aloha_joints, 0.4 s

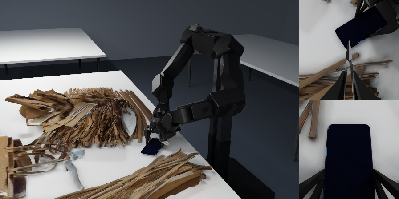R joints -42 -12 81 -55 -45 -19 42, 430 232 18, 38 43 -82, 76 -65 0, 82. L joints 39 -50 -32 59 36 -79 -39, 443 377 120, 15 -47 -87, -96 -29 -1, 14. Camera 982 1691 839, -32 -88 -34, -94 34 0
[0.679, -0.878, -0.550, 1.033, 0.622, -1.374, -0.674, 0.14, -0.736, -0.214, 1.415, -0.957, -0.786, -0.336, 0.740, 0.82]

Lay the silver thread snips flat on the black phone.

[0.696, -0.874, -0.586, 1.012, 0.621, -1.369, -0.650, 0.00, -0.731, -0.228, 1.420, -0.932, -0.785, -0.330, 0.721, 0.41]
